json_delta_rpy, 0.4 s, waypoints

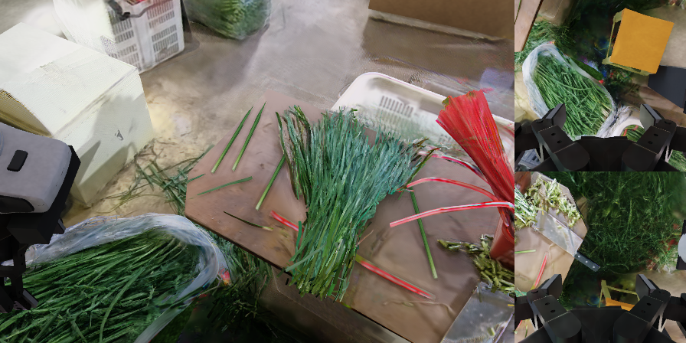R 332 -297 310, 2 -1 -100, -100 -2 -2, 85. L 360 281 305, 2 -2 -100, -100 -8 -2, 85. Camera 153 3 764, 63 9 -77, 13 -99 0

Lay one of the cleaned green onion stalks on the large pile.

{"left": {"position": {"x": 127.7, "y": -92.1, "z": -26.5}, "rotation": {"roll": -5.6, "pitch": -2.6, "yaw": 24.4}}}
